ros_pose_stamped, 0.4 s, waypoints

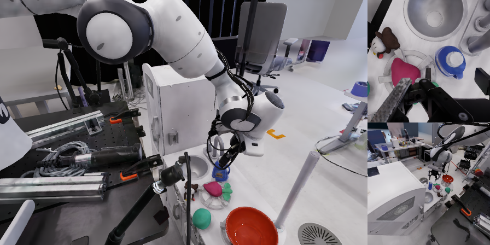R 662 0 127, -16 31 -94, 88 47 0, 65. Camera 301 -487 701, 29 78 -55, 94 -34 0
pose: {position: {x: 0.6620, y: 0.0003, z: 0.1273}, orientation: {x: -0.507, y: -0.843, z: -0.093, w: 0.153}}
gripper: {position: 0.0654}

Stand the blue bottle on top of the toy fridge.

pose: {position: {x: 0.6597, y: 0.0182, z: 0.0809}, orientation: {x: -0.509, y: -0.844, z: -0.098, w: 0.139}}
gripper: {position: 0.0646}
